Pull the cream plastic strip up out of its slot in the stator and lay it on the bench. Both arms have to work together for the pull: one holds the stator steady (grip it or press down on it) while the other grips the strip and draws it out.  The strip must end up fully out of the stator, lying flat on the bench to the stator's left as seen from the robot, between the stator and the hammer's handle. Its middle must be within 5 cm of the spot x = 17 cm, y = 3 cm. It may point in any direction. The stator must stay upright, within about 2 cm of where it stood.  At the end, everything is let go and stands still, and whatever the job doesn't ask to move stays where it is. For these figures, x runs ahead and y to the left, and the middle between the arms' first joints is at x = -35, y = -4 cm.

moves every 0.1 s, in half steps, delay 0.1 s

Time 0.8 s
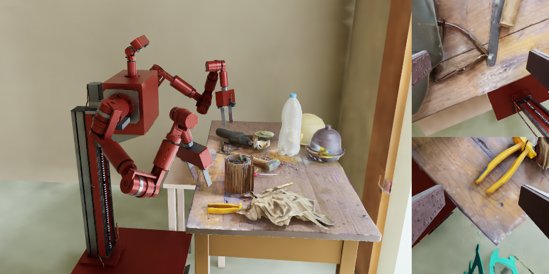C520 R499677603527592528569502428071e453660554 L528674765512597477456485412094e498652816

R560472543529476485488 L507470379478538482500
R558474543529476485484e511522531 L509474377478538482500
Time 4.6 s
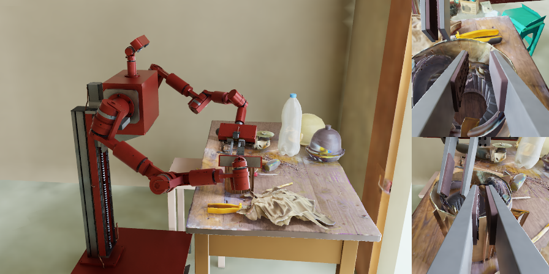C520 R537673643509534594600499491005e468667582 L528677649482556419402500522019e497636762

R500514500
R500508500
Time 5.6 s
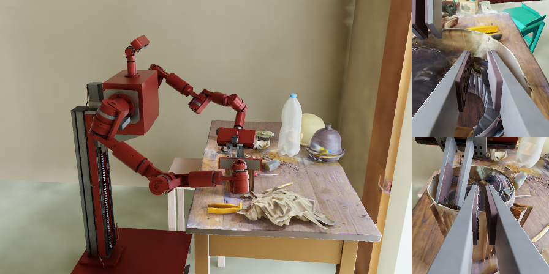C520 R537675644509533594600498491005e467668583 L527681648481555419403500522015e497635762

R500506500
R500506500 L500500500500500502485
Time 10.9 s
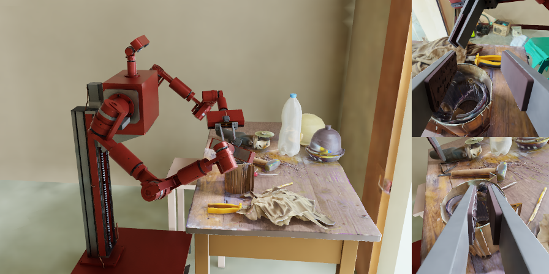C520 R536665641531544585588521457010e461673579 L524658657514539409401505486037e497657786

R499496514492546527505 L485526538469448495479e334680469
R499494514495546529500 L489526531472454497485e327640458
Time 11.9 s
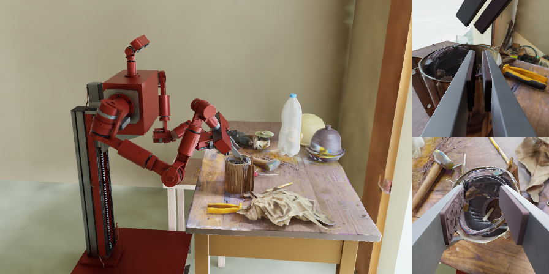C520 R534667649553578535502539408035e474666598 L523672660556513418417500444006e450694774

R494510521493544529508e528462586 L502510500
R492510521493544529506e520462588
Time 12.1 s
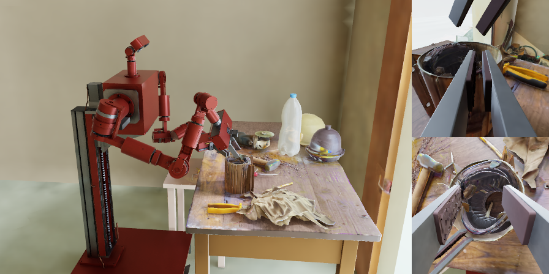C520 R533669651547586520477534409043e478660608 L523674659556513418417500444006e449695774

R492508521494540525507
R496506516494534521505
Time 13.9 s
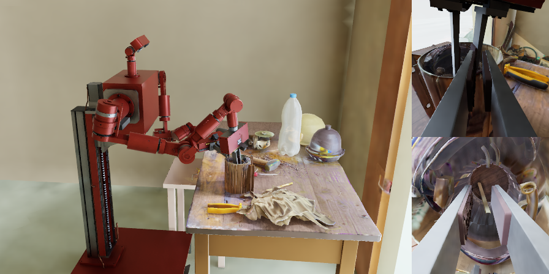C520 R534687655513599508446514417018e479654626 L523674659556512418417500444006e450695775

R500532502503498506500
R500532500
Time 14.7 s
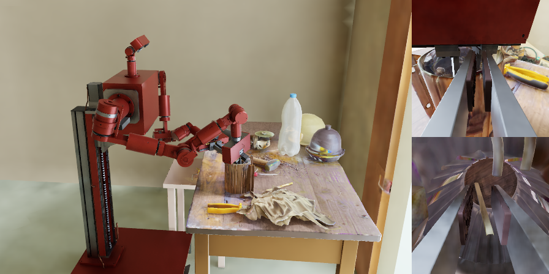C520 R534698656507599510446512417017e478657626 L523674659556512418417500444006e450695775

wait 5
R498504500500498500500
R496510500500498502500
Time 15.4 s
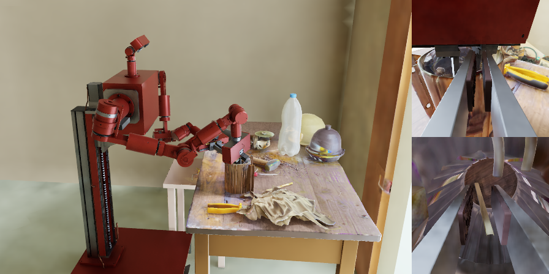C520 R534698656507599510446512417017e478657626 L523674659556512418417500444006e450695775

R492512503500498504500
R490510505
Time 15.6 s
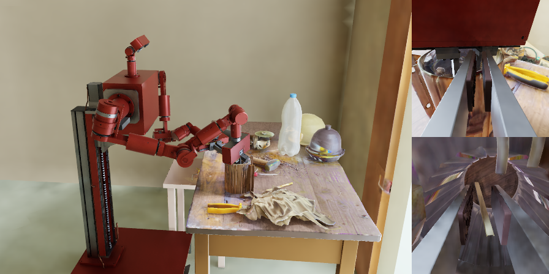C520 R533699656506599510447512416017e477657626 L523674659556512418417500444006e450695775

R490508503498500504500
R490508503499500506500
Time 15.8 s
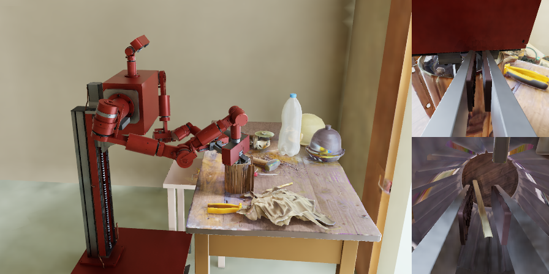C520 R533700656505599510447511416017e477658626 L523674659556512418417500444006e450695775

R494504503500500504492
R496502500500500502492
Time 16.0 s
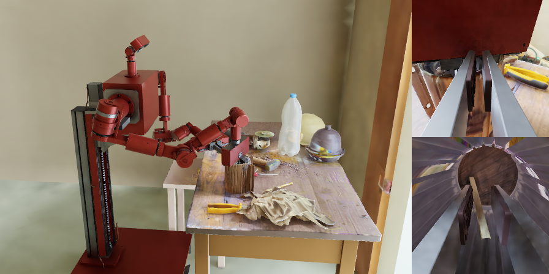C520 R532701657503599510447510416015e477658626 L523674659556512418417500444006e450695775

R498500500500500500495 L500504502
L500504502
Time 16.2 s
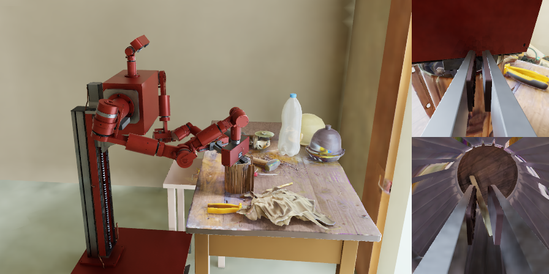C520 R531701657503599510447510416010e477658626 L523674660556512418417500444006e450695775

hold
hold
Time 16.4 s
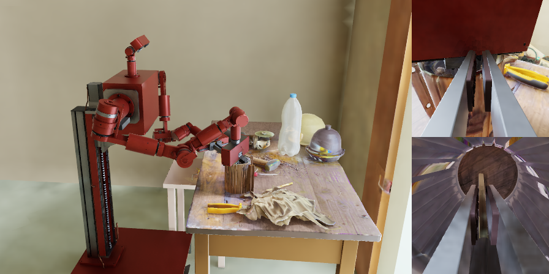C520 R531701657503599510447510416007e477658626 L523674660556512418417500444006e450695775

hold
hold
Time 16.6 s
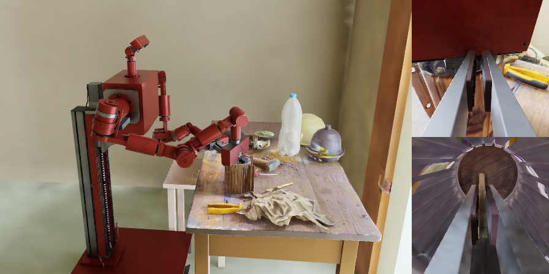C520 R531701657503599510447510416006e477658626 L523674660556512418417500444006e450695775

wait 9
R500500500500500500495
R500500500500500500495
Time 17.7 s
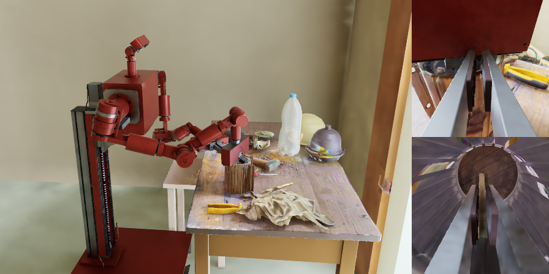C520 R531701657503599510447510416005e477658626 L523674660556512418417500444006e450695775

hold
hold
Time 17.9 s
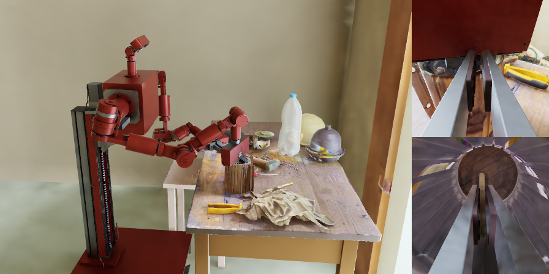C520 R532701657503599510447510416004e477658626 L523674660556512418417500444006e450695775

hold
R500502500498500500506
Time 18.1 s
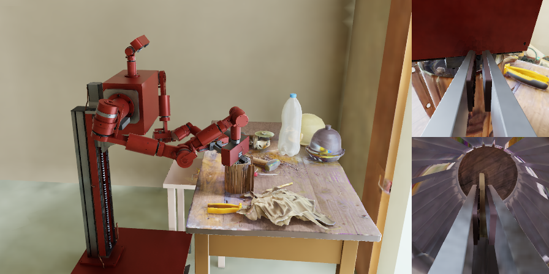C520 R532701657503599510447510416005e477657626 L523674660556512418417500444006e450695775

hold
hold
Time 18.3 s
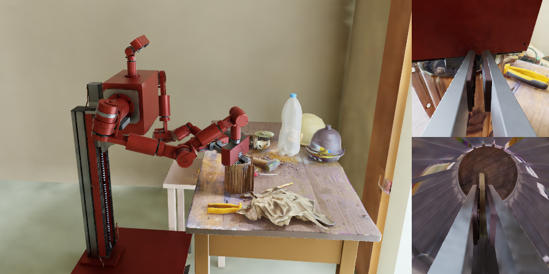C520 R532701657503600509447510416005e477657626 L523674660556512418417500444006e450695775

hold
hold
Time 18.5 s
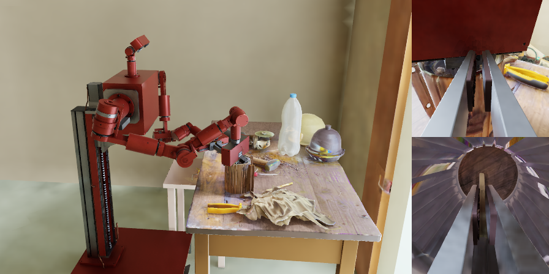C520 R532701657503600509447510416005e477657626 L523674660556512418417500444006e450695775

R504494498
R507488493
R507478493502500496500
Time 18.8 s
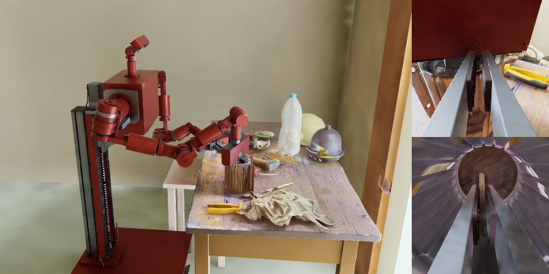C520 R532700656502600509447509416005e478657626 L523674660556512418417500444006e450695775

R506472495501502494500
R504464496501502492500
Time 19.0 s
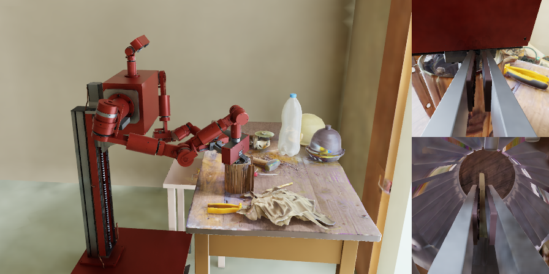C520 R532698656504599509447510416005e478656626 L523674660556512418417500444006e450695775

R502454496501500490500
R500448498499502486500
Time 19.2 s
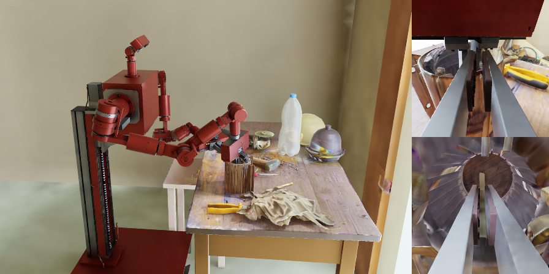C520 R532694656507599510447512416005e478656626 L523674660556512418417500444006e450695775

R498446498499502484500
R494444499496502482500
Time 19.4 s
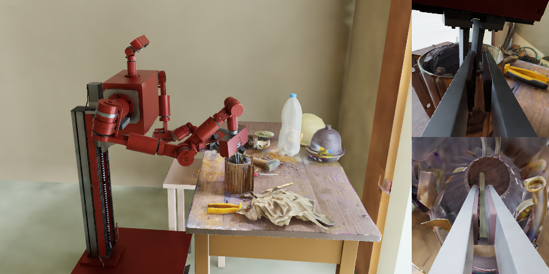C520 R532687656514599510447516417003e478656625 L523674660556512418417500444006e450695775

R494440499496504478500
R496434500498506474506
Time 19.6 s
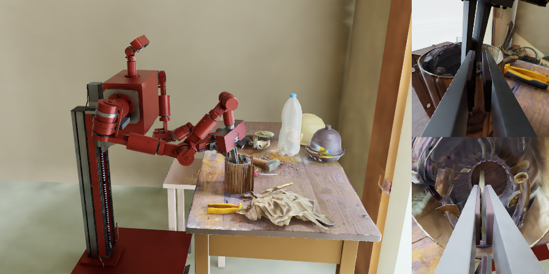C520 R532682655519598509447518417002e478656625 L523674660556512418417500444006e450695775

R496432500499506470500
R501432506503506470500
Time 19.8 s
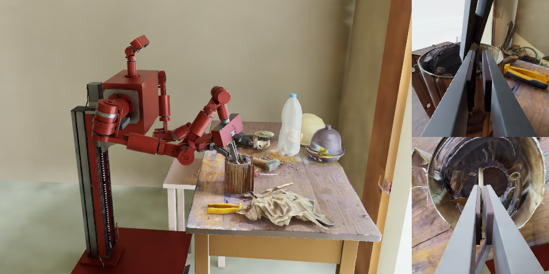C520 R531673655533594507448525418001e478655626 L523674660556512418417500444006e450695775

R505432510505506469500
R507448509506504477500
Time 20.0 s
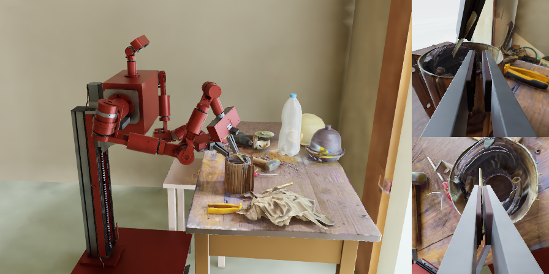C520 R532666656543590508449532420001e478655626 L523674660556512418417500444006e450695775

R505466508505502486500
R502484502503502492500
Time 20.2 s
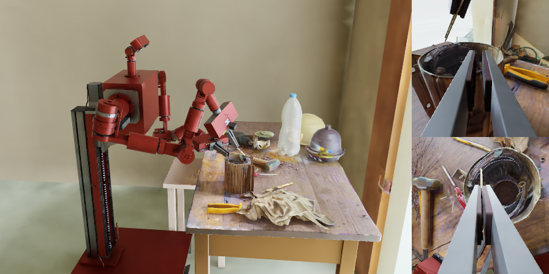C520 R532663657547588509450535421001e478655627 L523674660556512418417500444006e450695775

R500496500500502498506
R500500500
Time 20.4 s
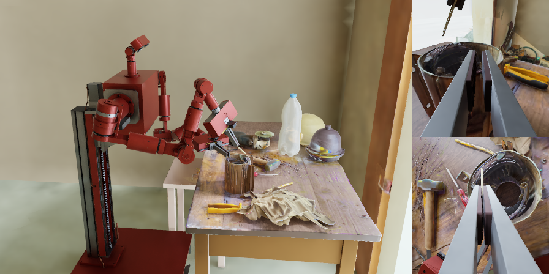C520 R532662657549586510450537422001e478655627 L523674660556512418417500444006e450695775

hold
hold
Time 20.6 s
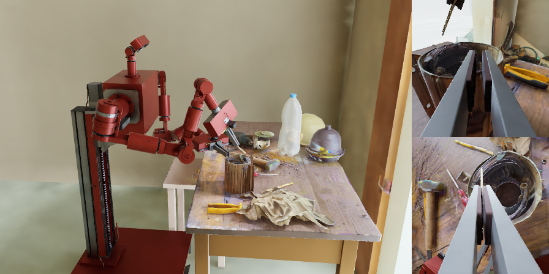C520 R532662657549586509450537422001e478655627 L523674660556512418417500444006e450695775

hold
L498492502
L495480507
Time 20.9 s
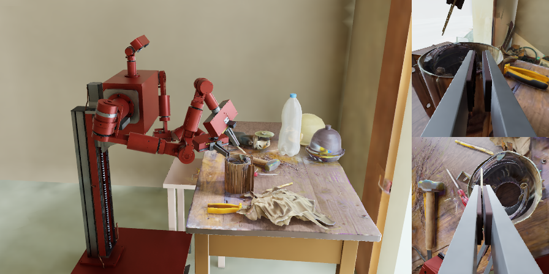C520 R532662657549586509450537422001e478655627 L523674660556512418418500443006e450695775

L495466514
L498456522502500502500
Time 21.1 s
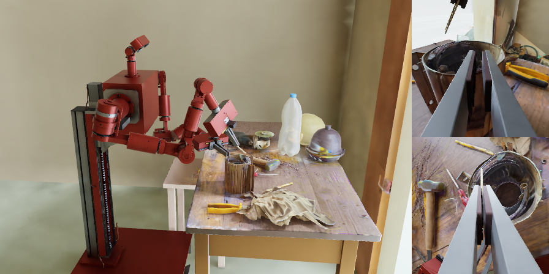C520 R532662657549586509450537422001e478655627 L523673661556514419418500443006e451694776

R503502506500498496500 L517460549511502507500
R505502514499496492500 L531468573519504512500
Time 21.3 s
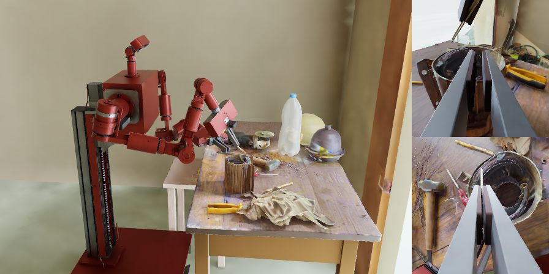C520 R533662657550586509450537422001e478655627 L523669664556516419417499444006e455693777

R511504527496492482500 L543470592525506514500
R514510539496490476500 L548468602528506516500
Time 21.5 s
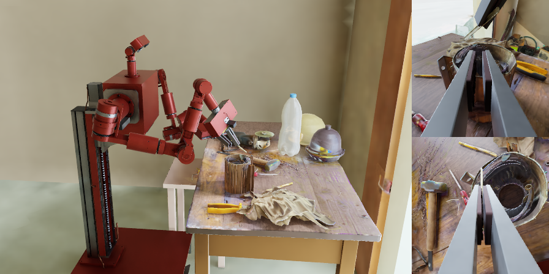C520 R534662659553584510453539421001e477656627 L527666673553526419417500445006e466689783

R517516553495488470500 L544468608528506516500
R522518560493486467500 L538470609527506514500
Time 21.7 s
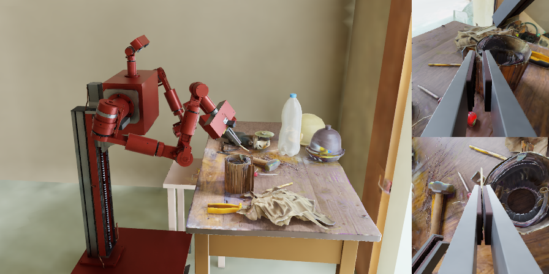C520 R536663665563576511463543418001e474662628 L533663687548541422415500447005e481679792

R518528565493486471500 L531478614525506514500e618332666
R516538567496488476500 L525482616523504514500
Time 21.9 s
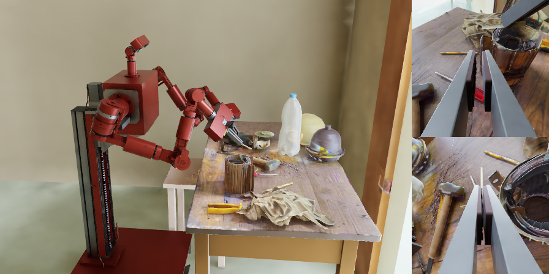C520 R538665670570571512470544415001e471666629 L535661696545548424414500449005e489669801

R515550571496492480500 L528488632527502512500
R513560573497494484500 L516490623525504514500
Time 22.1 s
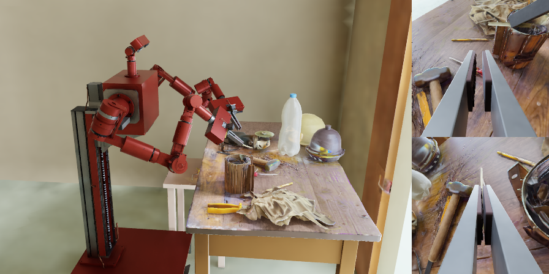C520 R540669678575564514478545414001e467672629 L538660709541557429413500450005e498651820

R509564572497494486500e474528498 L514490623525504514500e492448561
R509566570497494486500e480522496 L511490621523504514500e486468545
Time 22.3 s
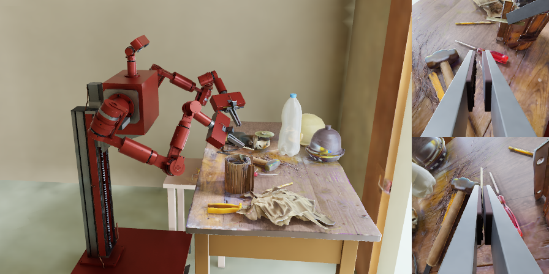C520 R541675686579560515482546413001e463675630 L540659722537566434412501452005e498641829

R508566564497496492500 L506496602519504512500
R505568558 L508496590517502510500
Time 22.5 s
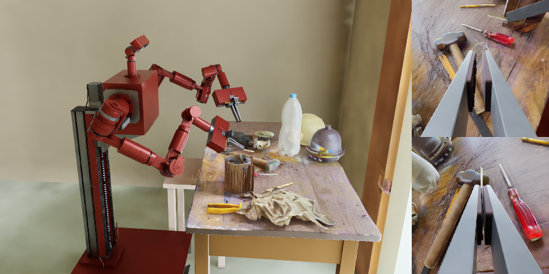C520 R542682693581557516485545412001e461677630 L540659734532573440411500454005e497637834

R505566558 L506494560511502507500
R505568556e496498518 L503494534506500503500
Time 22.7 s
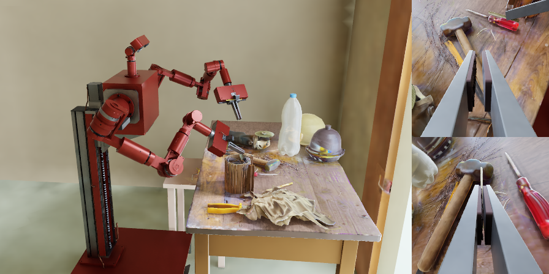C520 R543691700581556516486545412001e459679633 L541658744529578444411500454005e496633838

R502558548e501494514 L501498514e501510492
R504548540 Le503520488
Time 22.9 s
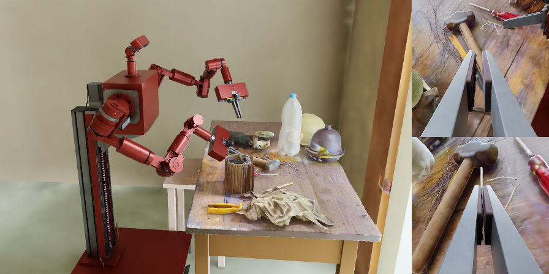C520 R543697704581557516485545412001e458679635 L542658746528579445411500454005e495632839

R502536526
R499526512
